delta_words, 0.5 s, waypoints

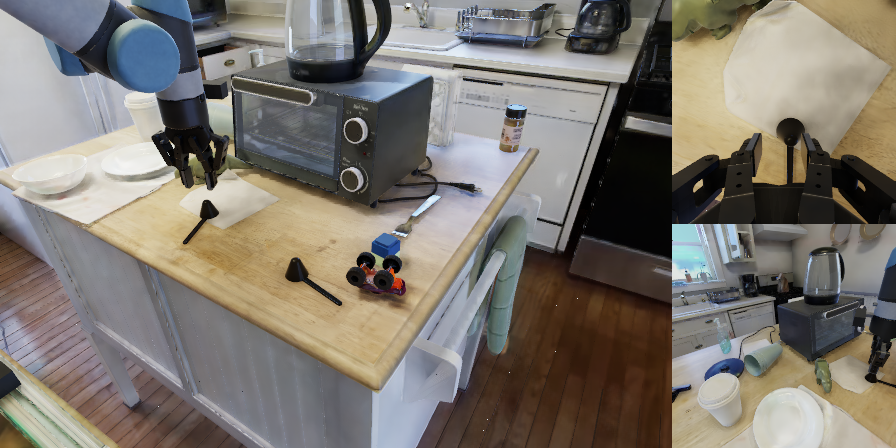R -257 347 686, -1 100 1, 98 1 -20, 36. Camera 419, -1 55 84, 100 2 0

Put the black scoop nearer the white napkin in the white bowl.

R right 10 down 1 near 10 tipnear 1 tipright 1 close 1
